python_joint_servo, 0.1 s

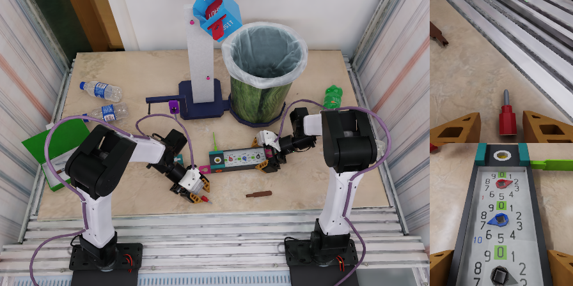R joints 3 119 61 -35 -58 -95, 310 -147 23, -8 84 -54, 100 9 0, 68. L joints -32 113 52 -28 57 94, 179 30 25, -43 -71 -56, -82 57 -9, 29. Camera -168 -5 967, 49 0 -87, -2 -100 -1
right.servo_j([0.054, 2.071, 1.059, -0.619, -1.007, -1.659])
right.gripper.move(0.068)
left.servo_j([-0.550, 1.965, 0.906, -0.497, 0.988, 1.637])
left.gripper.move(0.029)

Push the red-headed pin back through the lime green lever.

right.servo_j([0.057, 2.080, 1.044, -0.593, -1.022, -1.655])
right.gripper.move(0.027)
left.servo_j([-0.560, 2.018, 0.897, -0.454, 1.008, 1.603])
